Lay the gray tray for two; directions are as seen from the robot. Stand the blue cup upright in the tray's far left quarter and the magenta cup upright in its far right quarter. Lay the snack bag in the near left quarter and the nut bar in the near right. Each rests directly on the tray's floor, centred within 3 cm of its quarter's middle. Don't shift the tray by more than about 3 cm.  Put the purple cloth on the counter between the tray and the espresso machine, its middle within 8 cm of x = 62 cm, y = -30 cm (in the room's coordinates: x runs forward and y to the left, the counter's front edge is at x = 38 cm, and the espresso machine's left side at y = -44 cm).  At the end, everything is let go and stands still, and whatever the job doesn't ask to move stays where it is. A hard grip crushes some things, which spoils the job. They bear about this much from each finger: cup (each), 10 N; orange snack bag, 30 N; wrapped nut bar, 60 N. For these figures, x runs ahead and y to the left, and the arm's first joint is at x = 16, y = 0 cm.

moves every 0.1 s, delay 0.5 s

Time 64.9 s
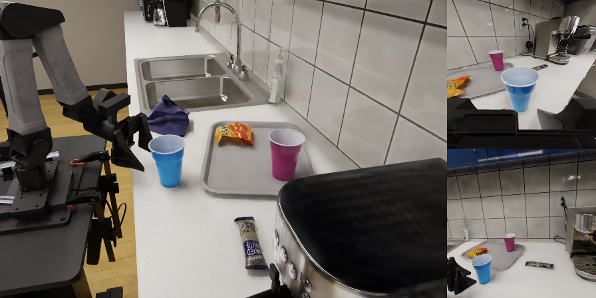C530 R458616439589519459458500409073

R501499502
hold
hold
hold
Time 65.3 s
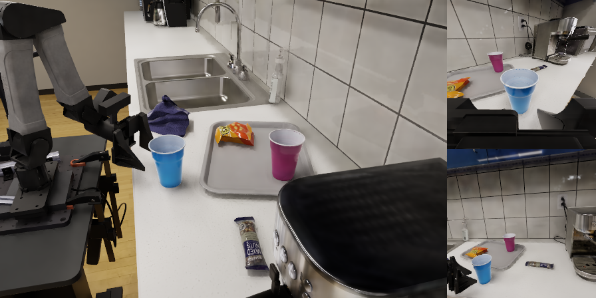C530 R458615439589518458457501410073

hold
R500501499
R501502499
R502503499
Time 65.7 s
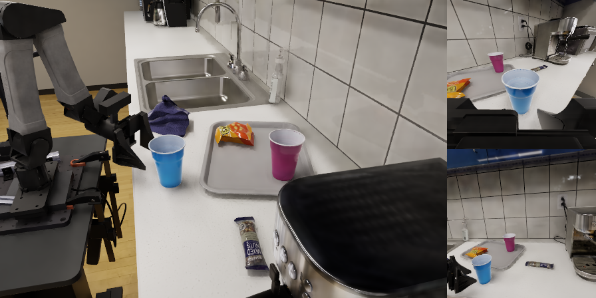C530 R458615439589518458457502410073

R502503499
R502504499
R502505499
R503507498
R503508497
R503509497
R503509498
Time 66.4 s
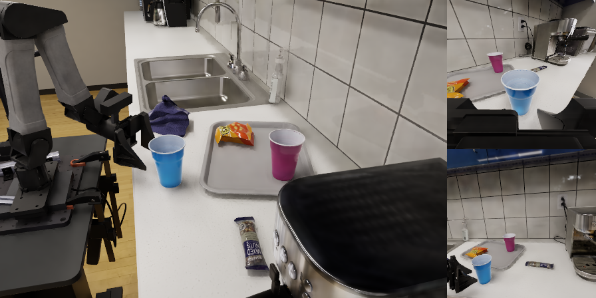C530 R459615439589518457456501410073

R504510499501497501500
R505510498501497501500
R505509499501497501500
R506507499502497500500
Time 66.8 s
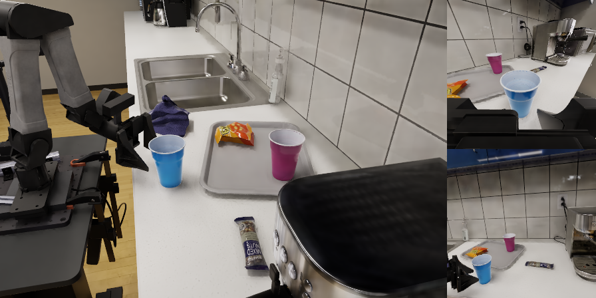C530 R461616438588517456455501411073

R506506500503496500500
R506506500502496500500
R506506499502496501500
R507505500502496501500
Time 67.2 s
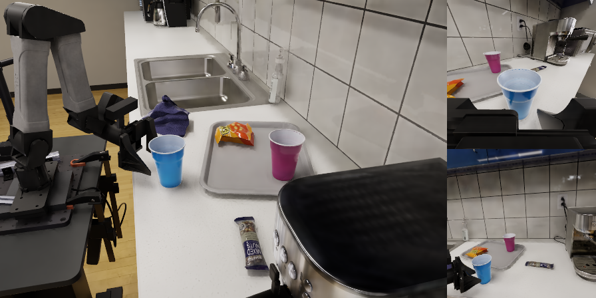C530 R463618437588517455454500411073

R507505500502496501500
R506505500501496500500
R506505501501496500500
R507503501501496500500
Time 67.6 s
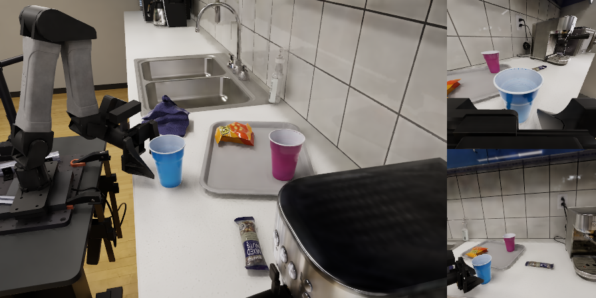C530 R465620435588516455454500411073

R508501501502496500500
R509502501502496500500
R509503502502496500500
R509503502502496500500
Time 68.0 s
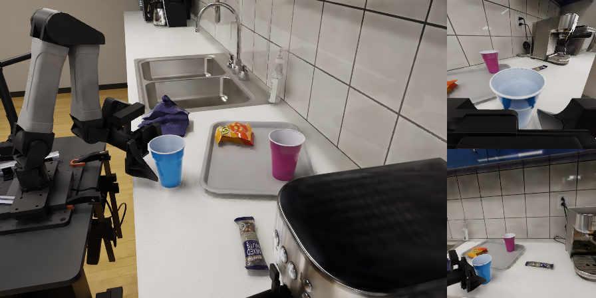C530 R467621434587517454454500411073

R509502504502496500500
R509502504502496500500
R506502505502496500500
R504502505501496500500
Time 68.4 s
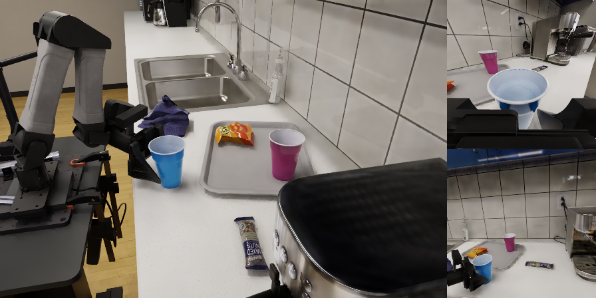C530 R469621433587517454454500411073

R502502506501496500500
R501502505501496500500
R501502505501496500500
R501502505502497500500
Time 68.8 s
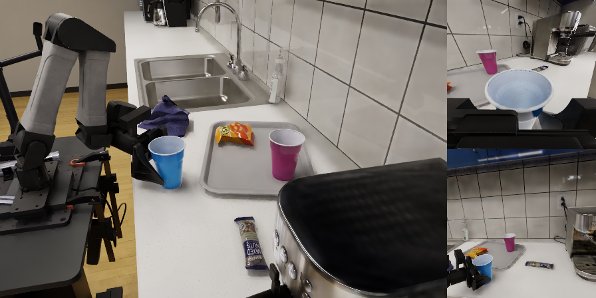C530 R472622431587517454454500411073

R500501504
R500501502
hold
hold
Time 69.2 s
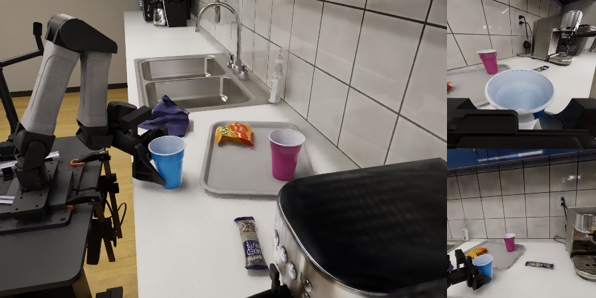C530 R472622432588517455454500411073

hold
hold
R499500499500500500493
R499500499500500500493
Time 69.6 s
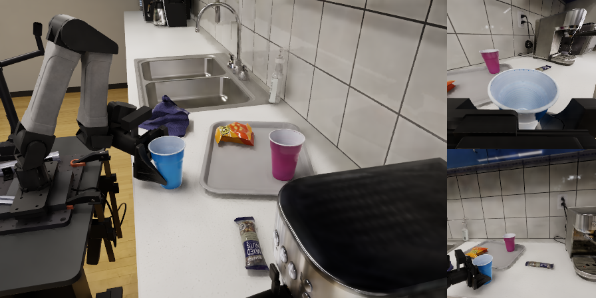C530 R472622433589517457456501410073

hold
hold
hold
hold
R500496500
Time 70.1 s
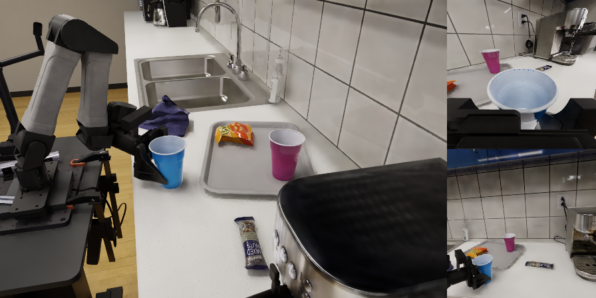C530 R472622433589517458457501410068

R500492500
R499482500
R499474500
R499472499
R497477498497500503500
R495489496495500505500
R494496495494500506500
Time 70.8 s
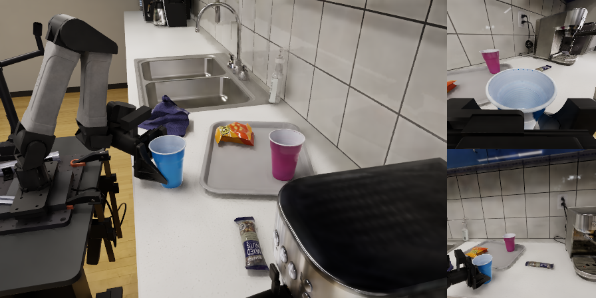C530 R472621433589517458457501410066

R495501496494500506500
R496502496495500505500
R497501497496500504500
R498500498497500503500
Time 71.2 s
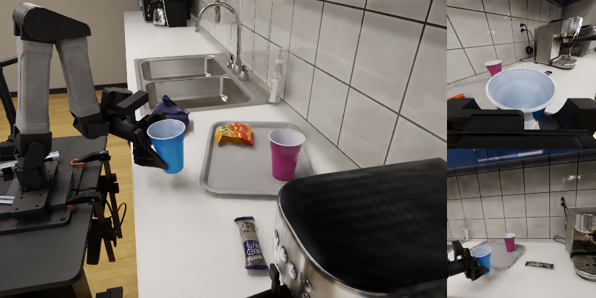C530 R473610434590515459457508410066

R498499499498500502500
R499499499
hold
hold
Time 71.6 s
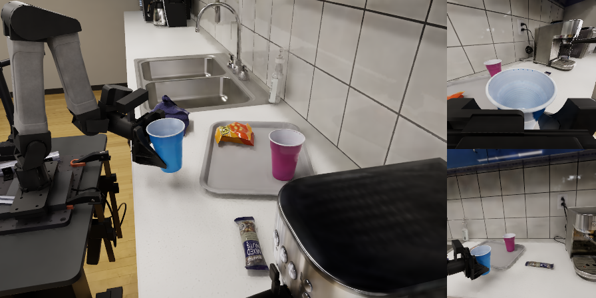C530 R473610433589516458457504410066

hold
hold
hold
hold
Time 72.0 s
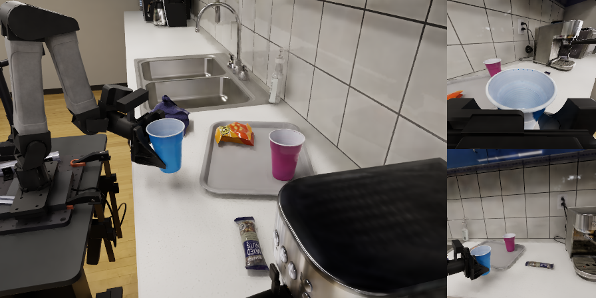C530 R472610433589517458457503410066

R506495505
R511492509500499500500
R527481520500497500500
R539474529500495500500
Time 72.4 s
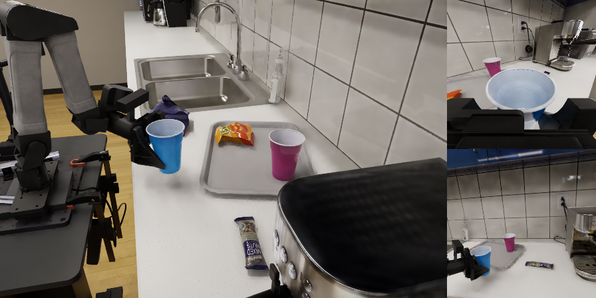C530 R472611432589517458457501410066

R552469538499492500500
R558471543498490502500
R562480546496489504500
R563493548494488506500
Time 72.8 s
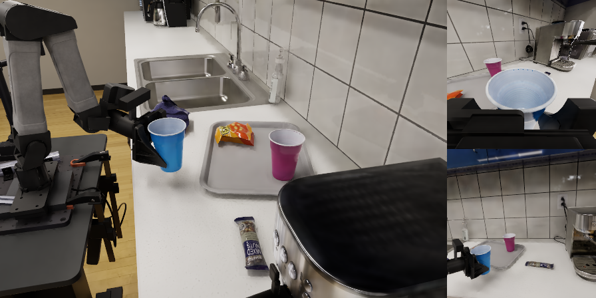C530 R474609434589517458457501410066

R563510549492488508500
R563518550492488508500
R565524550493488507500
R566528550494488506500
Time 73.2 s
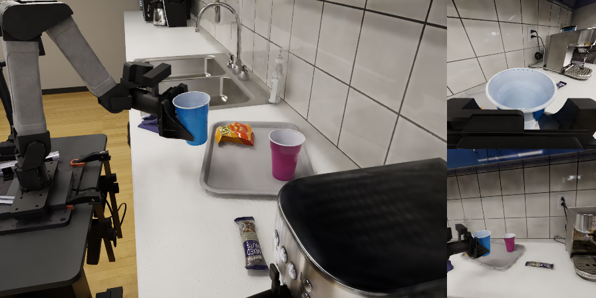C530 R492594447592513464463509408066

R565537549494488506500
R563546548494488506500
R557553544494489506500
R551557540494490506500
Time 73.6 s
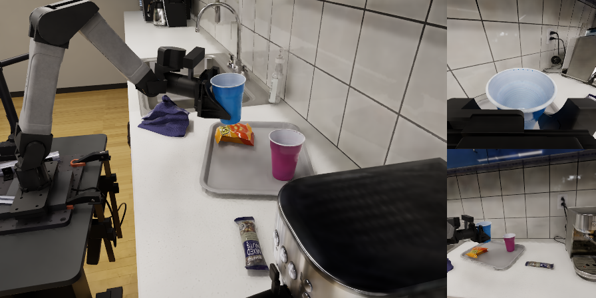C530 R514590464596513473472507404066

R540558531495492506500
R532557523495493505500
R520558511495495505500
R513559503496497505500
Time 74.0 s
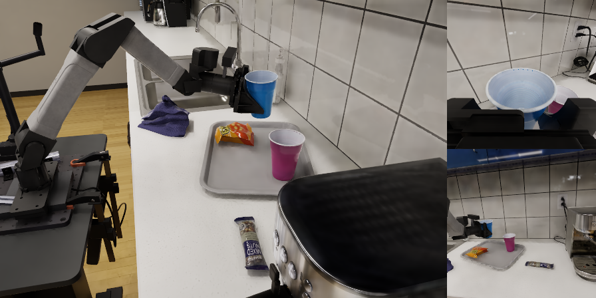C530 R534593478598513482481506402066

R506553498496499505500
R504545497497500504500
R502533498497500503500
R501524499
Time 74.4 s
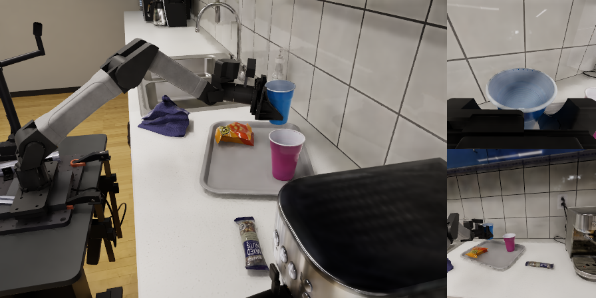C530 R550605491599514491490504401066

R501520499
R500521499
R500521498
R500522498
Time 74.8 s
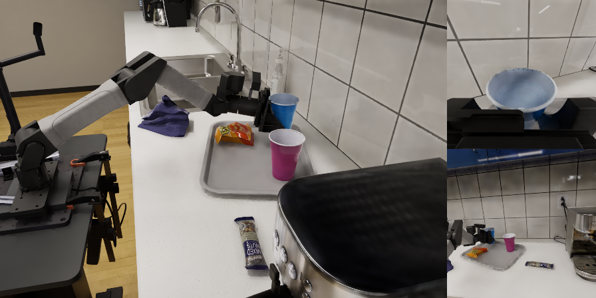C530 R553616492598516492492502400066

R500520498
R500515498
R500506499
R502497500
